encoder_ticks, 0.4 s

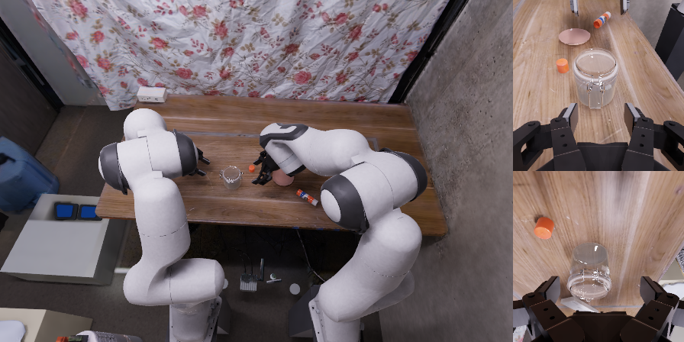R joints 20 13 5 -132 67 145 15, 473 57 127, 1 61 -79, -100 3 1, 85. L joints 6 31 17 -113 -53 96 105, 504 272 104, -13 -81 -57, -99 14 3, 50. Camera -146 45 1141, 53 0 -85, 4 -100 2
2279,2201,2107,542,2812,3694,2221,85,2114,2403,2244,763,1449,3146,3247,50

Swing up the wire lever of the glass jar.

2279,2258,2123,589,2862,3705,2180,85,2147,2466,2221,806,1418,3108,3285,50
